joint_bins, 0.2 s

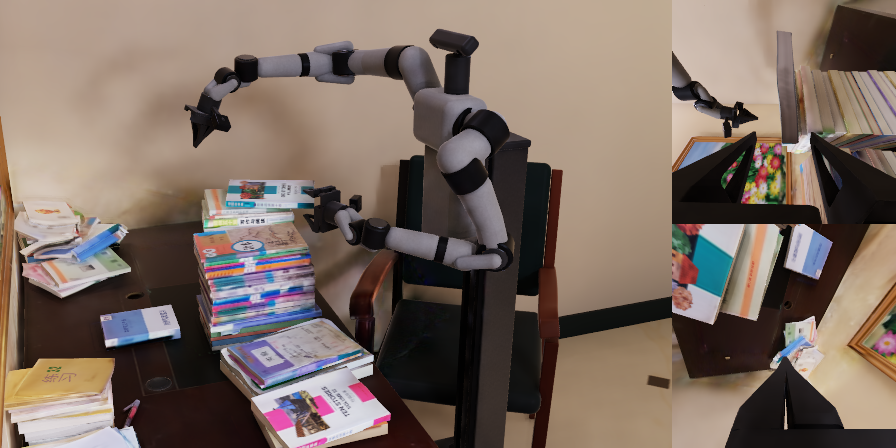R joints -62 67 -44 -83 -15 -10 -69, 547 -401 432, 36 -5 -93, 90 26 34, 0. L joints 30 14 -38 -131 -99 -36 -13, 302 -193 298, 40 -92 0, 1 0 -100, 66. Camera 922 1696 967, -33 -88 -34, -94 35 0

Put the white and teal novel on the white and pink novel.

128 128 128 128 128 128 128 0 124 128 124 131 128 134 129 187
